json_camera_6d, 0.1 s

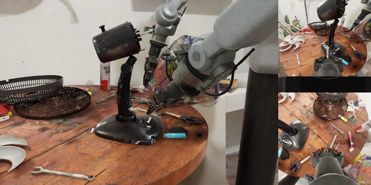R 26 -41 1257, -29 94 21, -19 -27 94, 22. L 32 58 836, -48 48 73, 77 -17 62, 12. Camera 411, 1 -96 -28
{"right": {"position": [0.026, -0.041, 1.257], "rotation": [-0.939, -0.231, -0.254, -0.189, -0.269, 0.944], "gripper": 0.022}, "left": {"position": [0.032, 0.058, 0.836], "rotation": [-0.419, -0.860, 0.292, 0.770, -0.166, 0.616], "gripper": 0.012}}

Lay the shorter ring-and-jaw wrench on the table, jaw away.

{"right": {"position": [-0.002, -0.030, 1.290], "rotation": [-0.970, -0.238, -0.043, 0.026, -0.277, 0.961], "gripper": 0.021}, "left": {"position": [-0.020, 0.077, 0.813], "rotation": [-0.504, -0.850, 0.152, 0.601, -0.219, 0.769], "gripper": 0.000}}
